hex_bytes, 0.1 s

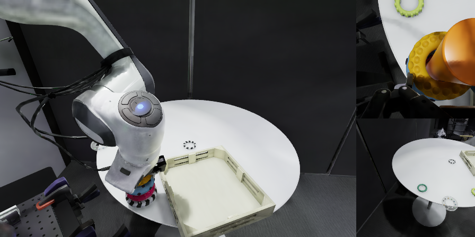R -119 437 400, -17 90 40, 92 0 39, 77. Camera 536, 0 49 87, 100 0 0

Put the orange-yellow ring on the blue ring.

8037FF8058008008004FB
